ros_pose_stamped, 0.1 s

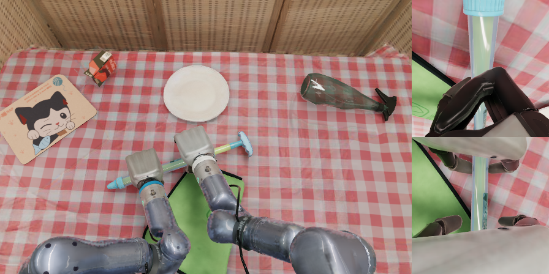R 491 29 69, -12 29 -95, 92 38 0, 51, tips -7 88 123, -20 130 144, -26 79 95, -37 81 73, -56 79 71. L 457 108 32, 13 -31 -94, 93 38 0, 21, tips 13 94 113, 31 117 137, 29 79 81, 42 79 67, 57 78 57. Camera 248 -13 861, 36 -1 -93, 3 -100 3
right_pose: {position: {x: 0.4907, y: 0.0290, z: 0.0691}, orientation: {x: -0.549, y: -0.820, z: -0.089, w: 0.134}}
right_gripper: {position: 0.0514}
right_thumb: {thumb_x: -0.0073, thumb_y: 0.0878, thumb_z: 0.1226}
right_index: {index_x: -0.0201, index_y: 0.1304, index_z: 0.1441}
right_middle: {middle_x: -0.0256, middle_y: 0.0794, middle_z: 0.0946}
right_ring: {ring_x: -0.0370, ring_y: 0.0810, ring_z: 0.0729}
right_little: {little_x: -0.0562, little_y: 0.0793, little_z: 0.0713}
left_pose: {position: {x: 0.4569, y: 0.1083, z: 0.0322}, orientation: {x: 0.550, y: 0.817, z: -0.096, w: 0.143}}
left_gripper: {position: 0.0212}
left_thumb: {thumb_x: 0.0128, thumb_y: 0.0941, thumb_z: 0.1129}
left_index: {index_x: 0.0308, index_y: 0.1168, index_z: 0.1369}
left_middle: {middle_x: 0.0287, middle_y: 0.0788, middle_z: 0.0806}
left_ring: {ring_x: 0.0418, ring_y: 0.0786, ring_z: 0.0675}
left_little: {little_x: 0.0571, little_y: 0.0778, little_z: 0.0568}

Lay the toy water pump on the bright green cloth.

right_pose: {position: {x: 0.4917, y: 0.0261, z: 0.0692}, orientation: {x: -0.552, y: -0.819, z: -0.089, w: 0.132}}
right_gripper: {position: 0.0589}
right_thumb: {thumb_x: -0.0072, thumb_y: 0.0881, thumb_z: 0.1222}
right_index: {index_x: -0.0201, index_y: 0.1299, index_z: 0.1440}
left_pose: {position: {x: 0.4560, y: 0.1089, z: 0.0312}, orientation: {x: 0.549, y: 0.818, z: -0.097, w: 0.142}}
left_gripper: {position: 0.0000}
left_thumb: {thumb_x: 0.0128, thumb_y: 0.0940, thumb_z: 0.1131}
left_index: {index_x: 0.0307, index_y: 0.1168, index_z: 0.1368}
